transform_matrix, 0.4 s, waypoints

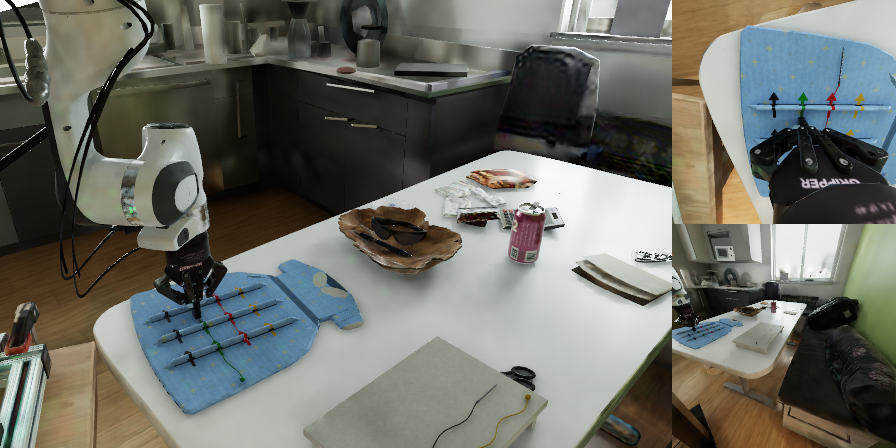R 315 305 20, 0 1 -100, 98 19 1, 1. Camera 277 -510 572, 32 84 -44, 93 -36 0
matrix: -0.195 0.981 0.005 0.315 0.981 0.195 0.006 0.305 0.005 0.006 -1.000 0.020; gripper: 0.001

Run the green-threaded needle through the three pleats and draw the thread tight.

matrix: -0.190 0.982 0.000 0.312 0.982 0.190 0.002 0.318 0.002 0.000 -1.000 0.021; gripper: 0.000
